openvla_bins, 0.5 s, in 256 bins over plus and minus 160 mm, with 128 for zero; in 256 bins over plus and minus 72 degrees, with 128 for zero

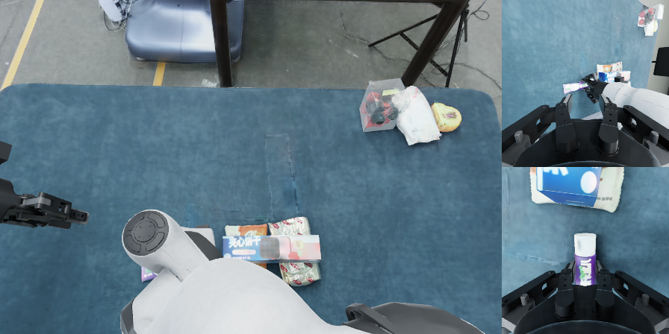R -155 224 821, -1 39 92, 14 91 -39, 32. L -315 91 622, 57 32 75, 82 -24 -52, 45. Camera 867, 1 -39 -92

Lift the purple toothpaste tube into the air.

131 107 82 128 125 131 0 142 126 128 128 130 127 135
